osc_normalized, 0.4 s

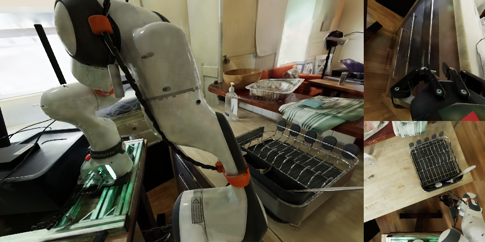R 374 -193 -58, 25 75 -61, 70 29 65, 37. Camera 282 -537 497, 6 90 -44, 99 -11 -11

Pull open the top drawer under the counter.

[0.032, 0.046, -0.136, 0.078, -0.118, 0.025, 0.15]
